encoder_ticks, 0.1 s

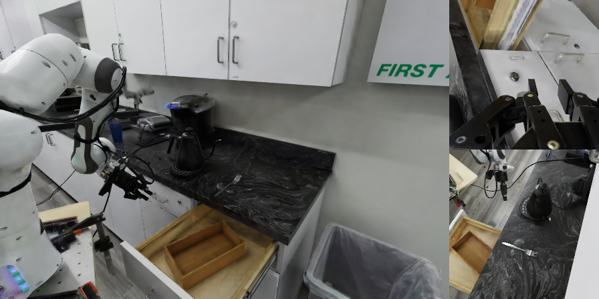R joints 43 55 22 -111 -81 105 67, 354 347 153, 64 -52 -57, -54 22 -81, 30. Camera 188 -568 729, 50 78 -37, 85 -53 2
2541,2670,2297,780,1121,3242,2806,30

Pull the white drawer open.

2703,2929,2242,1128,1127,3063,2620,30
